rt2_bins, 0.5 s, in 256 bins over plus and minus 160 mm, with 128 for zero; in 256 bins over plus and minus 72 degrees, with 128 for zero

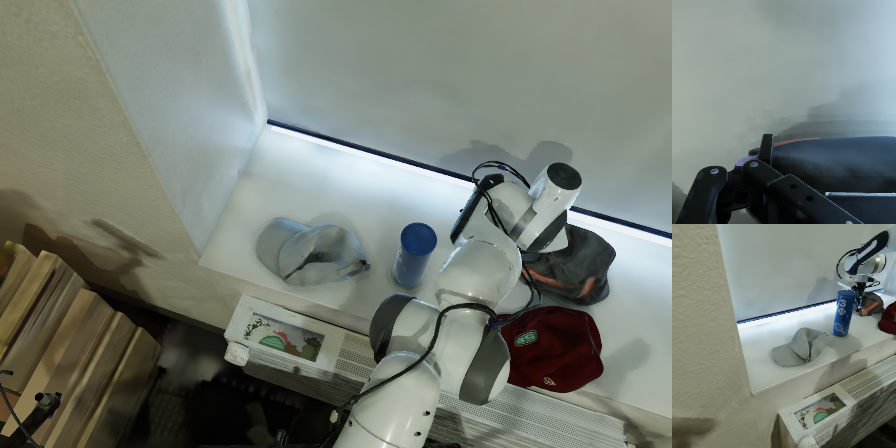R 625 -452 31, 0 -1 -100, 84 -54 1, 88. Camera 49 4 1311, 45 -1 -89, 0 -100 1

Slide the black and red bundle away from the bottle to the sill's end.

0 93 67 129 123 123 129 1
